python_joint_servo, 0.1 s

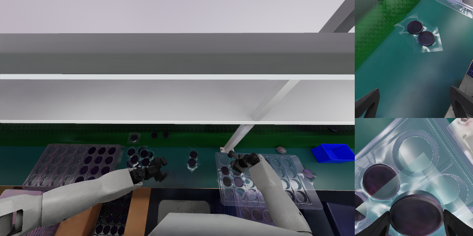R joints 11 -22 4 81 40 -30 58, 400 -345 79, 12 15 -98, 78 -62 0, 63. L joints 20 61 -80 -105 40 7 -4, 350 143 194, 41 -59 -70, -82 -58 0, 84. Torso joints -30. Base. Camera 164 59 1012, 56 2 -83, 2 -100 -1
right.servo_j([0.188, -0.391, 0.062, 1.414, 0.706, -0.526, 1.009])
right.gripper.move(0.063)
left.servo_j([0.350, 1.062, -1.391, -1.834, 0.706, 0.126, -0.071])
left.gripper.move(0.084)
torso.move(-0.030)
base.move(0.000, 0.000, 0.000)

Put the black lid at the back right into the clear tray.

right.servo_j([0.206, -0.394, 0.020, 1.410, 0.663, -0.491, 1.001])
right.gripper.move(0.050)
